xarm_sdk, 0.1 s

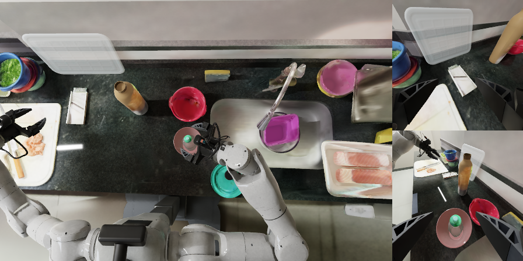R 363 -163 296, 34 70 -63, 91 -41 3, 89. L 463 512 189, 70 -42 -58, -49 -87 3, 90. Camera 242 -198 1173, 17 1 -98, 3 -100 -1
right.set_servo_cartesian([362.7, -163.5, 296.1, 177.1, -51.1, 67.8])
right.set_gripper_position(845)
left.set_servo_cartesian([462.9, 511.6, 188.5, 176.7, -54.7, -26.6])
left.set_gripper_position(850)

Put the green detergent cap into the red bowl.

right.set_servo_cartesian([362.9, -163.4, 296.3, 177.0, -51.0, 67.9])
right.set_gripper_position(817)
